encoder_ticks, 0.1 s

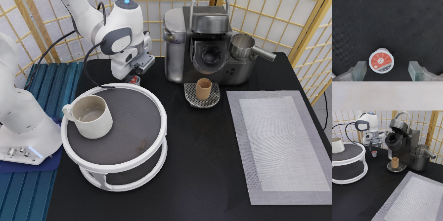R joints 6 10 29 -154 -8 163 122, 324 253 79, -2 3 -100, 59 81 1, 72. Camera 408 -444 785, 3 58 -81, 100 -5 0
2117,2167,2373,296,1957,3904,3441,72

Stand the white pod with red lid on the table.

2101,1957,2432,274,2159,3742,3290,74
